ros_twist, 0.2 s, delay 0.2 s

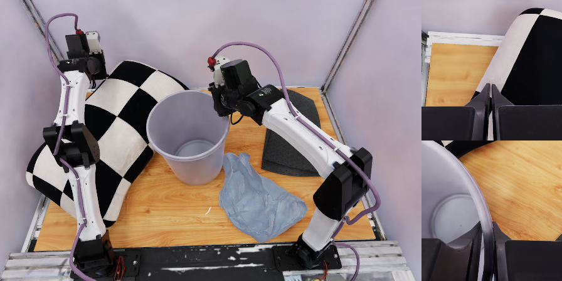R 406 -42 267, 71 38 -59, 48 -88 1, 10. L 642 384 203, 82 5 -57, 6 -100 0, 0. Camera -147 0 868, 57 -2 -82, -3 -100 1

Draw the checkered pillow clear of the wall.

right_twist: {linear: {x: -0.093, y: 0.034, z: -0.004}, angular: {x: 0.00, y: 0.00, z: 0.17}}
right_gripper: {position: 0.000}
left_twist: {linear: {x: 0.000, y: 0.000, z: 0.000}, angular: {x: 0.00, y: 0.00, z: 0.00}}
left_gripper: {position: 0.000}
